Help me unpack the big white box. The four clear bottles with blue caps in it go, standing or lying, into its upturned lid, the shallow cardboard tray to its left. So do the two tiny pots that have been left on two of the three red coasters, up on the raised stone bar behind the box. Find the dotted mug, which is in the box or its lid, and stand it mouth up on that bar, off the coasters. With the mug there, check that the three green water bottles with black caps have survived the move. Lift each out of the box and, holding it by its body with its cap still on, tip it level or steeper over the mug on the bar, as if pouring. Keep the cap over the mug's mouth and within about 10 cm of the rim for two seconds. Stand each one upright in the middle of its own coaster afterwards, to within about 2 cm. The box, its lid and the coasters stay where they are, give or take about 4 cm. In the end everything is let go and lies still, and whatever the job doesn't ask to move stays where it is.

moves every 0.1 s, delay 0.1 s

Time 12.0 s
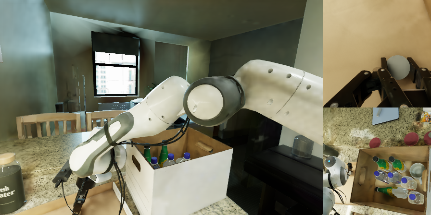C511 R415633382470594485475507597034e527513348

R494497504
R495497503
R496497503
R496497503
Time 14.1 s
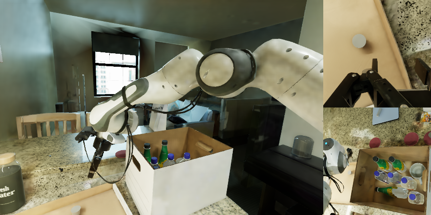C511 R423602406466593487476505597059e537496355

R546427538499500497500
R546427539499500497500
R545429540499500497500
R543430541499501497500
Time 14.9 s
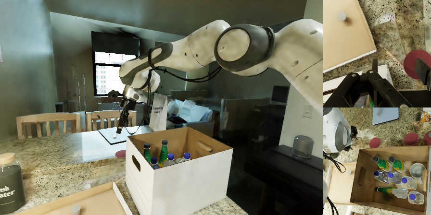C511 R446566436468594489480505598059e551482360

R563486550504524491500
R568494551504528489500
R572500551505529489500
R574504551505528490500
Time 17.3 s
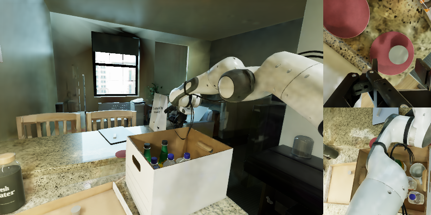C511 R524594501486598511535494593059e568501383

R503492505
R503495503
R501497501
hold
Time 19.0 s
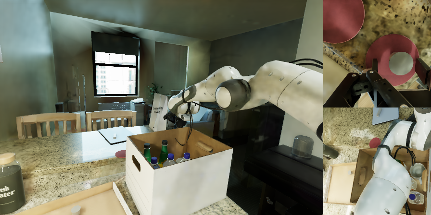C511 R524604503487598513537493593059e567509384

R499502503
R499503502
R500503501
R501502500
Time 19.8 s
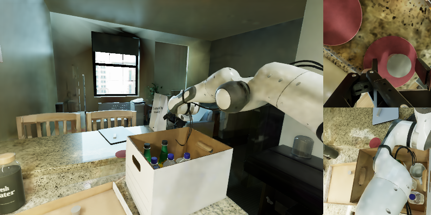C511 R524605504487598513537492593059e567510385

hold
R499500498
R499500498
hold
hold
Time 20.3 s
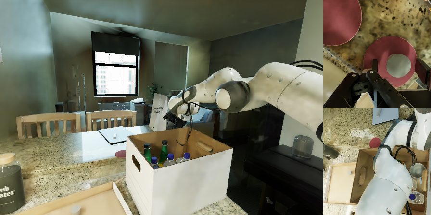C511 R524604504487598513537492593059e568510385

hold
hold
R500499499499500500460
R500499499499500500460
R500499499499500500460
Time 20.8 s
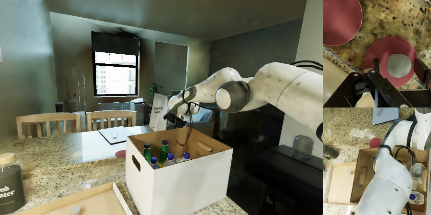C511 R524605504486598513537493593051e568510385

R500499500500500500460
R500500501500500500465
R500500501500500500467
R500500500500500500467
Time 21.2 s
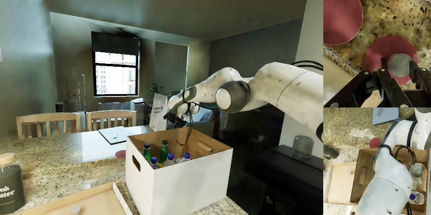C511 R524604504486598513537493593034e568511385

R500500501500500500467
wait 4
R499497500
R498493499
R490486494
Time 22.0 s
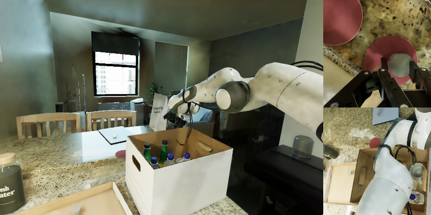C511 R524604504486598513537493593034e568511385

R483481489
R469474480
R458469471
R445468461
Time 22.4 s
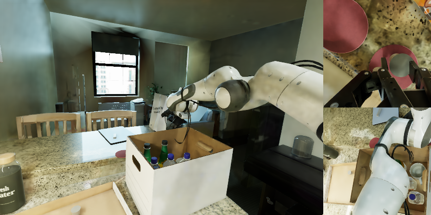C511 R518600503485598513537493593034e566509383

R439470453
R437473448499501497490
R439475447499501496490
R442476449500501495490
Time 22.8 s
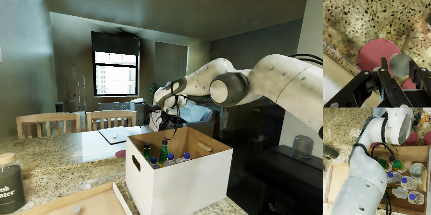C511 R495592492482598513536495593034e558504378

R444476451500501495490
R445476453500501495490
R445476455501502495490
R444479457502500495490
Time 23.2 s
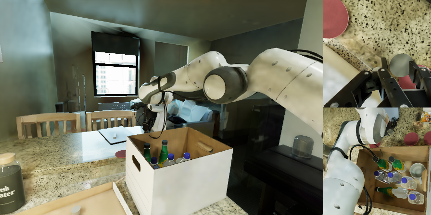C511 R473586477483598511536496593034e550501372

R443483459502498496490
R444492458502494496490
R443501458503492496490
R447516456503489497490
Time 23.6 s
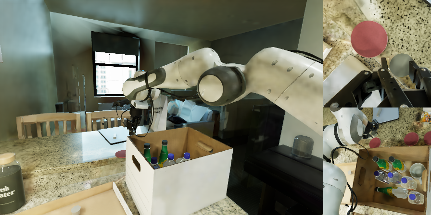C511 R454580462483598509531497595034e543502366

R450526452504487497490
R459535447503487498490
R465538445504488499490
R476541441504491499490
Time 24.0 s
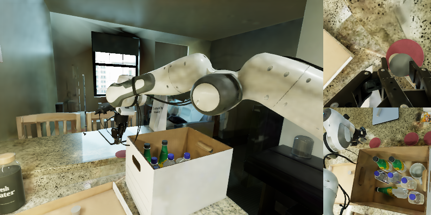C511 R438588445484598506520497598034e537507361

R486543436504493499490
R494543431504495498490e487464460
R500540426503497498490e488462458
R504537425503499498490
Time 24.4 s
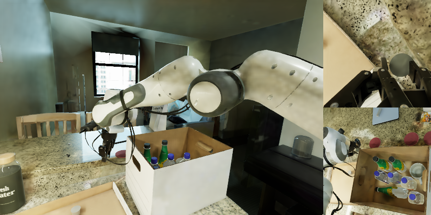C511 R428603426482598506512496599034e532506353

R507536427
R510534436
R512533445
R513529460
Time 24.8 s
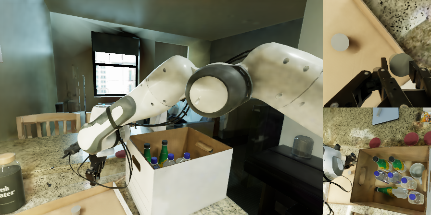C511 R425617404484598506511496599034e527503344

R512526472502501500490e491495474
R511522486e492500478
R509519496504500500490
R507516502504499501490
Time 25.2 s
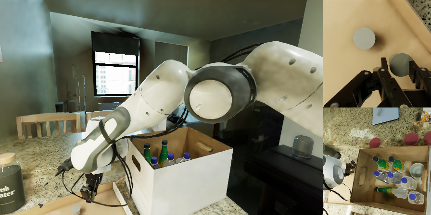C511 R426627393484599505512497599034e525504338

R507513505504499501490
R506509507504499501490
R505506507504499501490
R503503506504499501490e496502489
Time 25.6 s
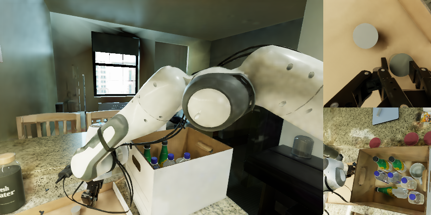C511 R427631392485599505512497599034e524506337

R502501506504499501490e496501488
R501500506504498501490
R501499505504498501490
R501498506504498501490
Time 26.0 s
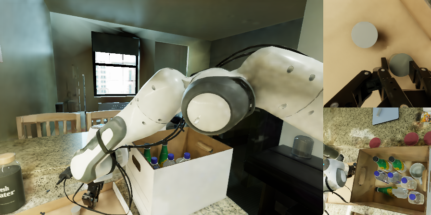C511 R428633392485599505513497599034e523507336

R501498507504499501490
R502498507504499501490
R502498505503499501490
R502499502
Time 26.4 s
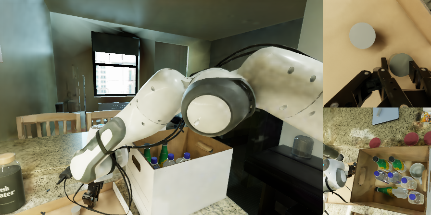C511 R427632393484598507512495599034e523508335

R503500500
R504500500
R504499499
R503499499
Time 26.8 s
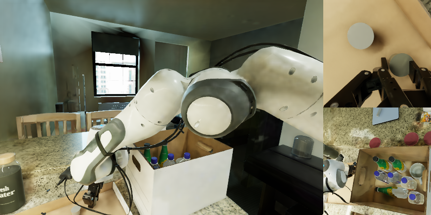C511 R427633394483598509511493599034e523508335

R502498499
R501497499
R501497499
R501497498
R501497498
R501498499
R501499498
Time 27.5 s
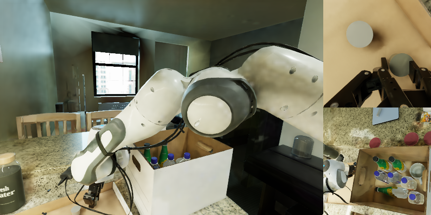C511 R428632394483598509511493599034e523507334

R500500498
hold
hold
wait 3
R500500500500500500527
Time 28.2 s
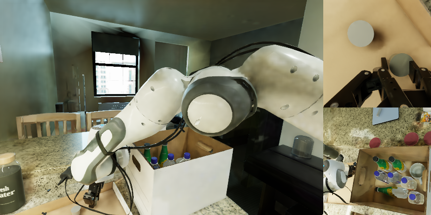C511 R428632394483598509511493599034e523507334

R500500500500500500527
R500499500500500500527
R500499500500500500518
R501495499500500500508
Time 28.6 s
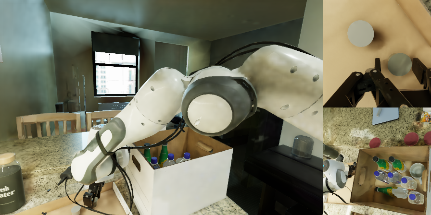C511 R428632394483598509511493599052e523507334

R501491499
R505479499e502484491
R508468500499500499500e504475488
R515452501499501497500
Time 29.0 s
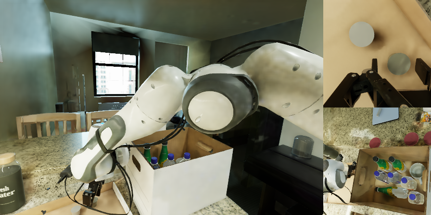C511 R428630394483598508511494599060e523504334

R521439502499501496500
R527426504498502496500
R533419505498502495500
R537416506497502495500
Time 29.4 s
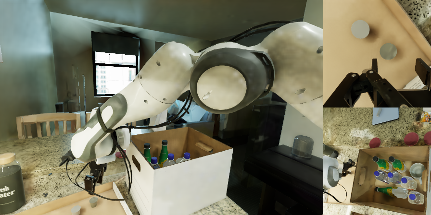C511 R431613395484598507512494599060e527493330

R540416507498502494500
R541417507498502493500
R540418507499502493500
R542423508499503493500
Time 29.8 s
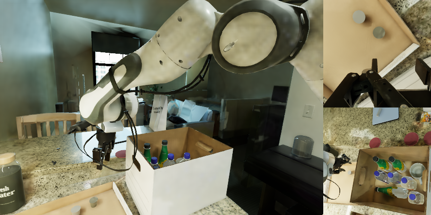C511 R439587398488599504513498599060e535477329

R544428510499504493500
R552443514499505493500
R558455517499505492500
R566478521499505492500
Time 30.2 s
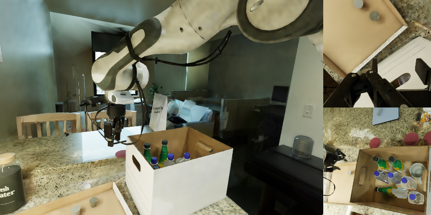C511 R449567400492600501514500599060e544467328

R571495524499504493500
R573515527500503494500
R574528530500502495500
R565537530501501497500
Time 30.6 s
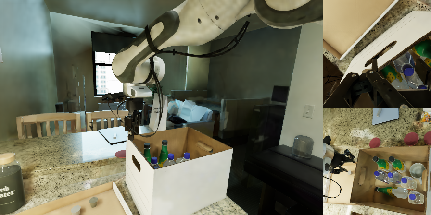C511 R470564407498600498519502598060e553460329

R555542528503500498500
R540539523503500499500
R527534518
R513525514
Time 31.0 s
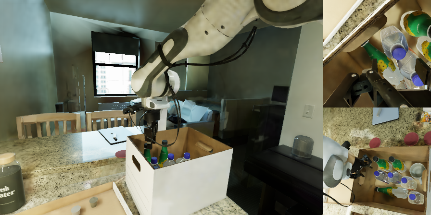C511 R486575413501600497519502598060e555459331

R504519512
R499512512503501501500
R496508512
R496504512
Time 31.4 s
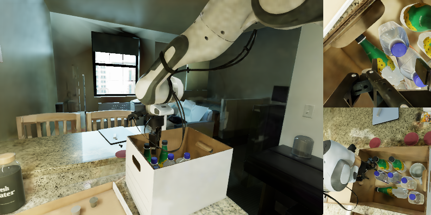C511 R491582413501600498519502598060e555460331

R496503512
R496503511
R496503511
R497503510
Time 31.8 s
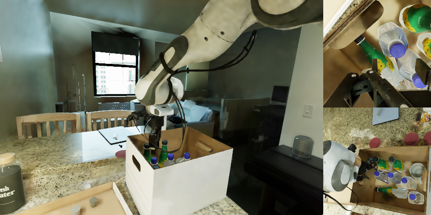C511 R491582414501600498519502598060e554460331

R497502508
R497501506
R497499504
R497499502
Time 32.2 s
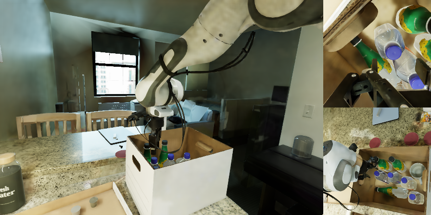C511 R490583416500600500520500598060e554461332

R498499501
hold
hold
hold
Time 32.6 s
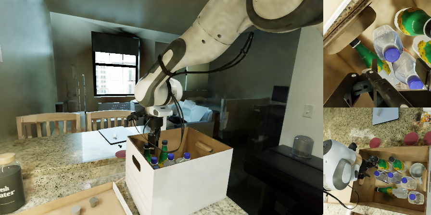C511 R489583417500600500520500598060e553461332

R501499498
R501499498
R501499498
R501499498
R501499498
R501499498
R501499498
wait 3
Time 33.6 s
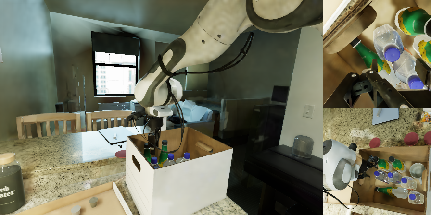C511 R490583416500600500520500598060e553461332

hold
R500503500
R500508500
R500517500
R501526500
R501534502
R501537504
R501534505
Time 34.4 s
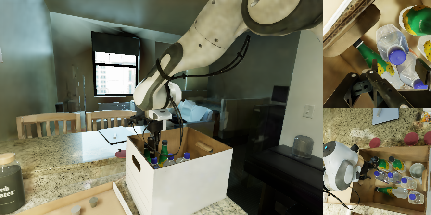C511 R490588415501600498521502598060e551463333

R501529506
R500519506502498501500
R500511506502498502500
R499506506502499502500
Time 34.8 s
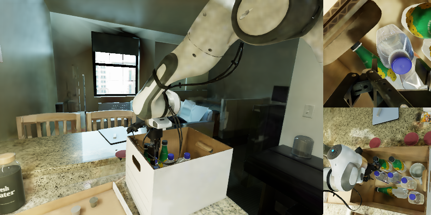C511 R490595415502600498521502598060e548466335

R499503506502499502500
R499503506502499502500
R499503505503499502500
R499503504
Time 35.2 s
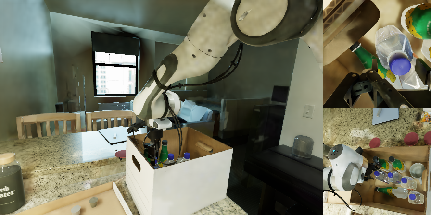C511 R490595416501600498520502598060e548466335

R501504502
R502504500
R502502499
hold
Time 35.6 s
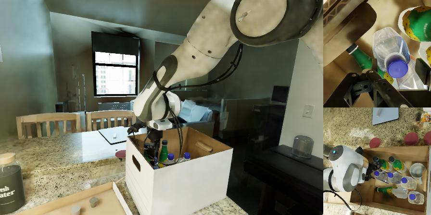C511 R490596417500600500520500598060e548467335

hold
hold
hold
R500499499499500500460
R500499499499500500460
